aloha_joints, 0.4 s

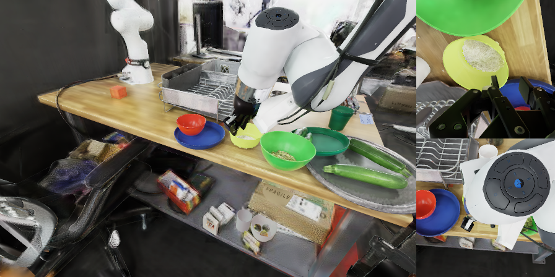R joints 27 33 -10 -119 -51 167 54, 614 184 85, 41 -16 -90, -17 96 -24, 36. Camera 177 530 404, 73 -40 -55, -47 -88 2
[0.466, 0.568, -0.182, -2.085, -0.897, 2.908, 0.944, 0.41]

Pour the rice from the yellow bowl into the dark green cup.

[0.468, 0.649, -0.201, -2.029, -0.908, 2.941, 0.961, 0.40]
